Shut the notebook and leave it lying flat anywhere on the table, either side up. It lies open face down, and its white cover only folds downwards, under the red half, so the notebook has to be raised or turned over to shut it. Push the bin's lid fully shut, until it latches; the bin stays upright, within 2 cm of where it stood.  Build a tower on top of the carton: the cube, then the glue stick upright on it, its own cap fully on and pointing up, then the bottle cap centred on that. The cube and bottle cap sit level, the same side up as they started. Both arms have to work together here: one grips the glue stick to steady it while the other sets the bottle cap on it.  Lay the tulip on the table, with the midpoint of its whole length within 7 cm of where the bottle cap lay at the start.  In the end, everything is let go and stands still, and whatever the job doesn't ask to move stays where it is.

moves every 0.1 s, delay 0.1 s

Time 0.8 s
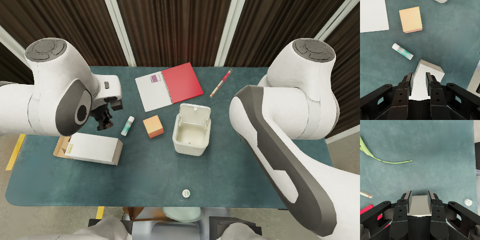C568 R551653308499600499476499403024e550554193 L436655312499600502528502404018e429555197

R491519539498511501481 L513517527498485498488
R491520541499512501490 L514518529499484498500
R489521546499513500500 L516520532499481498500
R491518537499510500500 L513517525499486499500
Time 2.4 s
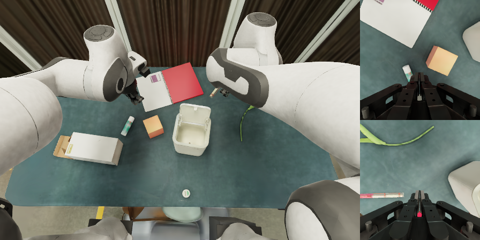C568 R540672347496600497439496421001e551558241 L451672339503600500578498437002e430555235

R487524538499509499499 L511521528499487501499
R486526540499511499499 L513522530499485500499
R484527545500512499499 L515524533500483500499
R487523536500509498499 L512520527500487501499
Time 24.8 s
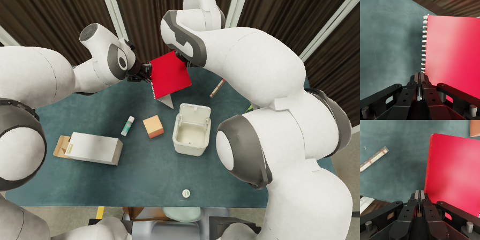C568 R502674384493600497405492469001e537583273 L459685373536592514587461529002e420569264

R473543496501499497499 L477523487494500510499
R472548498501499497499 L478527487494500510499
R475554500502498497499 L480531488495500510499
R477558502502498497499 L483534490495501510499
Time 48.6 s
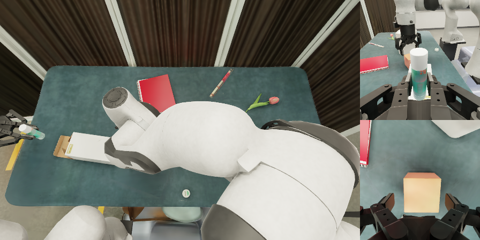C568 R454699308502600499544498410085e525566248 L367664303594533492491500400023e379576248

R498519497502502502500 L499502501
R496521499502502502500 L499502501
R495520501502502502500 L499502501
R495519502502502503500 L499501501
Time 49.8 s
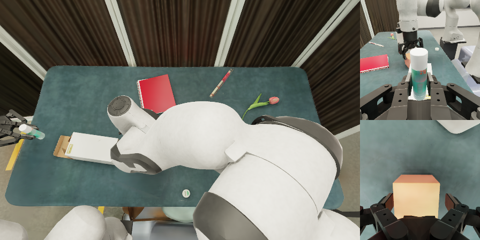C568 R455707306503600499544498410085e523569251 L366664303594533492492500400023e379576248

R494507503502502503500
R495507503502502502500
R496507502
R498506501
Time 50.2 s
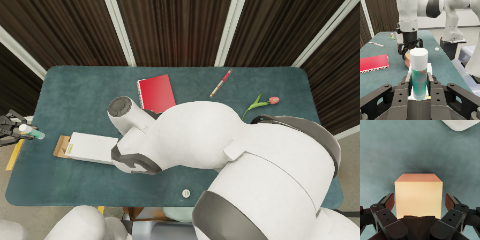C568 R454707307501600500543499410085e523569252 L366664303594533492492500400023e379576248

R499503500
hold
hold
R500498500
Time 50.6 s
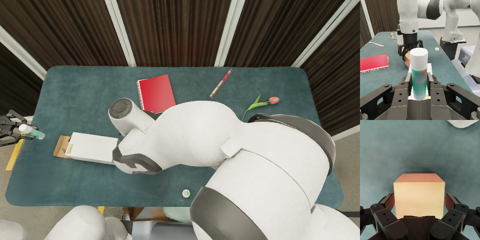C568 R454709307501600500542500409085e523570252 L366664303594533492492500400023e379576248

R500498500
R500498500
R501498501
R501498501
R501498501
R500498500
R500498500
R500498500500499500460
R500498500500499500460
R500499500500499500460
R501500499499499500460
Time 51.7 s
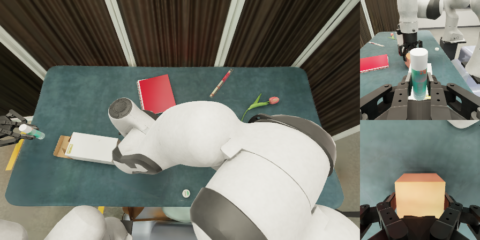C568 R454709307500600501542500409068e523570252 L366664303594533492492500400023e379576248

R501500499499500500460
R501501499499500500460
R501501499499500500460
R501501499499500500460
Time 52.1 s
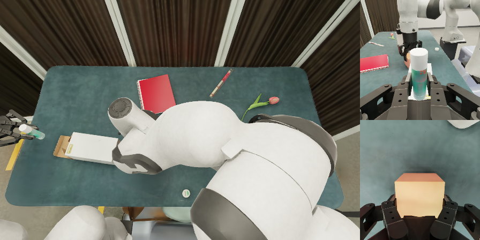C568 R453708307500600501542501409062e523570252 L366664303594533492492500400023e379576248

R501501499
R501501499
R501501499
hold
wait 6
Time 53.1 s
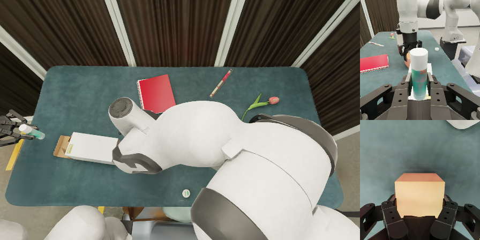C568 R454708307500600500542500409062e523570252 L366664303594533492492500400023e379576248

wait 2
R499488499
R499475499
R495457499500493500490
R491442500501486500490
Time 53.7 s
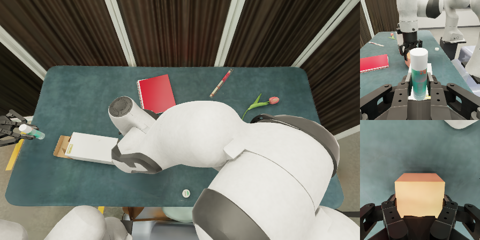C568 R454707307500600499543499409062e524569251 L366664303594533492492500400023e379576248

R482434499502480500490
R474434497502476500490
R464442495502475500490
R456451495501474500490
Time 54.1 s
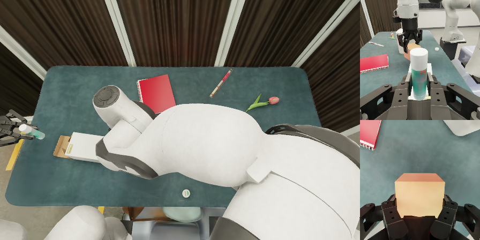C568 R448690305501600499560499420062e527564245 L366664303594533492492500400023e379576248

R452465496501476501490
R450477498501477501490
R455487500500481500490
R453496501500481499490
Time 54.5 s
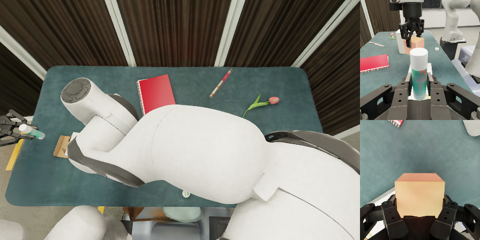C568 R436678302499600500577500437062e525564243 L366664303594533492492500400023e379576248

R450500503501481499490
R456502505502484499490
R453503504502483499490
R451504504502482499490
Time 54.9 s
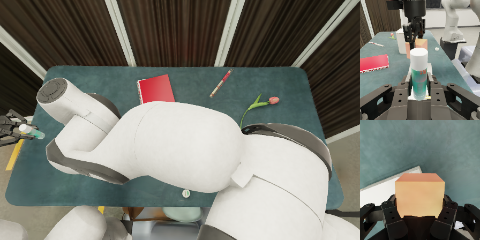C568 R424677300499600499588500452062e520568247 L366664303594533492492500400023e379576248

R461503505502486499490
R461506505502487499490
R463509506502487499490
R469508506503489499490
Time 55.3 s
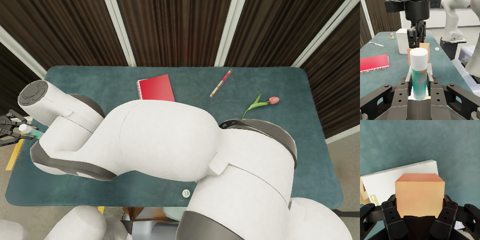C568 R414678299499600498594500466062e515573251 L366664303594533492492500400023e379576248

R471512506503490500490
R475513506503490499490
R478514506503491499490
R482510506503493499490
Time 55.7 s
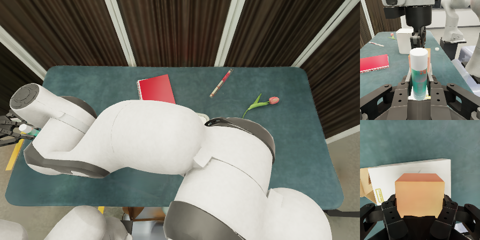C568 R408681299499600498597500475062e511577253 L366664303594533492492500400023e379576248

R486510506503496499490
R489509507503497499490
R491509507503498499490
R492510507503498500490
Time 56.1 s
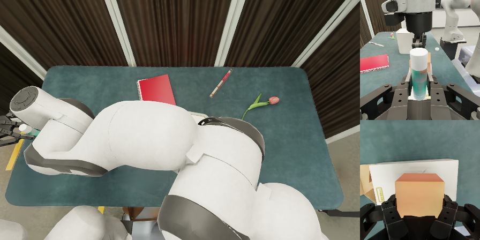C568 R406684299500600497598500479062e509580255 L366664303594533492492500400023e379576248

R492508506504498500490
R492508507504499500490
R491508507504499500490
R491507507504499500490
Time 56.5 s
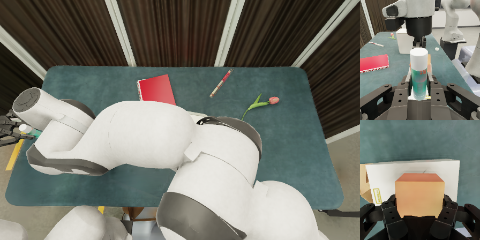C568 R406687298500600497598499480062e508581256 L366664303594533492492500400023e379576248

R490505507504499501490
R490503508504499501490
R490502508505499501490
R490501508505500501490
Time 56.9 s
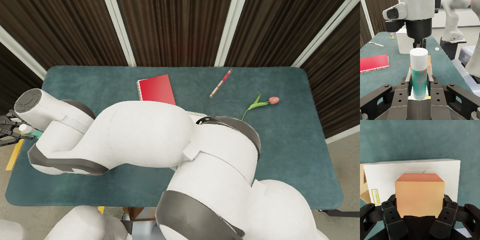C568 R406688298501600496598498481062e508582256 L366664303594533492492500400023e379576248

R490502507505500501490
R491502506504500501490
R493502505
R496502504
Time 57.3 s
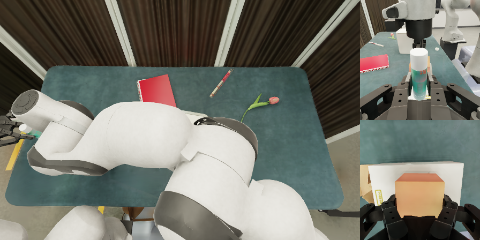C568 R405688299500600499598500482062e507582256 L366664303594533492492500400023e379576248

R498501503
hold
hold
hold
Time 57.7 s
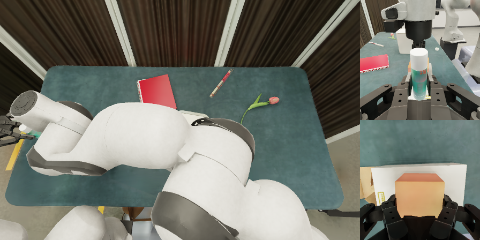C568 R404688300500600501598500481062e506583256 L366664303594533492492500400023e379576248

hold
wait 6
R501500499500500500522
R501500499500500500522
R501499499500500500522
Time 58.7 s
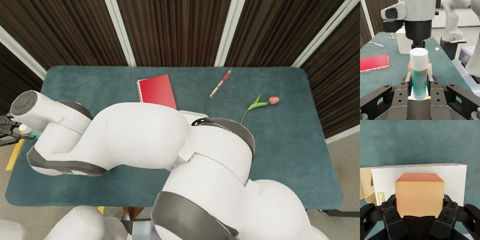C568 R404688301500600501598500481065e506583256 L366664303594533492492500400023e379576248

R501499499500500500516
R501487499500500500508
R501475499
R505462497499499500500
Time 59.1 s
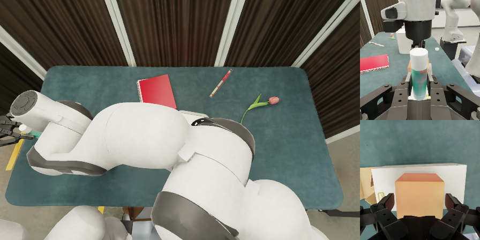C568 R403688301500600501598500481085e507583255 L366664303594533492492500400023e379576248

R509452495498497499500
R525459487496492498500
R539470482494487497500
R552482478493484496500
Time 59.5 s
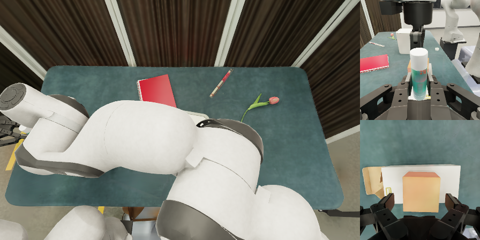C568 R404678301499600502599502484085e509579253 L366664303594533492492500400023e379576248

R548491479494487496500
R552498479494487496500
R553501478494486497500
R557503477494484497500
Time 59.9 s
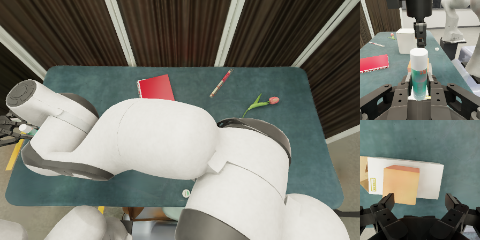C568 R415676297502600498600498497085e516572251 L366664303594533492492500400023e379576248

R548502480495486498500
R548503481496486499500
R549504481496485500500
R552506480495484500500
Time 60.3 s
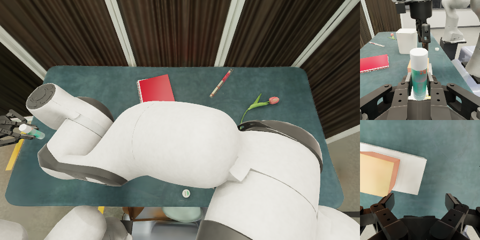C568 R427678294506600494599495510085e521568247 L366664303594533492492500400023e379576248

R545505483496487500500
R546505482496487500500
R547506480496486500500
R550508478496484500500
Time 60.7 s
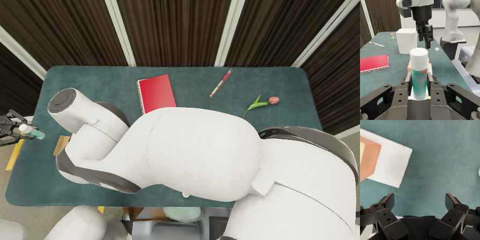C568 R438681290508599492597494524085e526564243 L366664303594533492492500400023e379576248

R543506481497487500500
R543506479497487500500 L508499499
R544506477496486500500 L515498499
R548508474496484500500 L523497498
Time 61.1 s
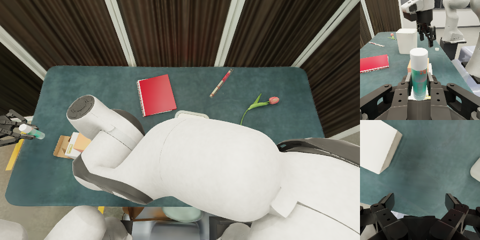C568 R449684286511599489593494537085e530560238 L366664303594533492491500400023e379576248

R541506478497487500500 L524497497
R541507476497487500500 L531495495
R542507474497486500500 L537494494
R545508471497484500500 L543494494500498503490
